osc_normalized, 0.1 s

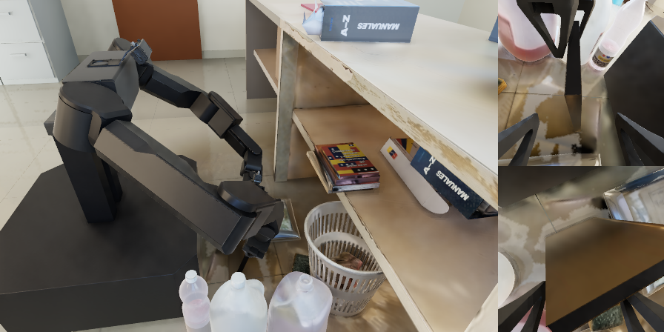R 362 -179 -196, -25 34 -91, 46 86 20, 74. L 361 -34 -179, -24 -83 -50, -94 9 32, 79. Camera 252 -850 573, 12 82 -56, 99 -14 0

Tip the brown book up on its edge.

[0.000, 0.000, 0.000, 0.000, 0.000, 0.000, -0.48, 0.000, 0.003, -0.002, 0.005, 0.001, 0.000, -0.60]
